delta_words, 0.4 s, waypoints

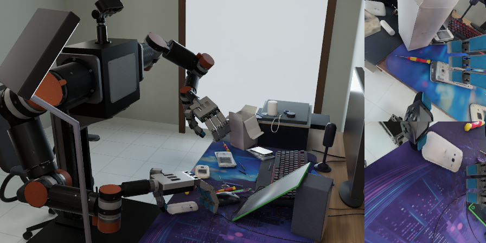R -14 724 1102, 1 100 -6, -100 2 8, 111, tips -100 -43 147, -144 -174 141, -115 -191 138, -87 -209 136. L 130 663 1622, 37 90 24, 76 -14 -64, 57, tips -101 59 139, -109 131 141, -82 147 140, -51 156 134. Camera 754, 0 34 94, 100 0 0

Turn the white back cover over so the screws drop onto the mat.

R left 1 down 10 away 1 tipaway 0 open 3t500500500i500500500m500500500r500500500 L right 0 tipaway 0 open 1t500501500i500500500m501499500r500500500
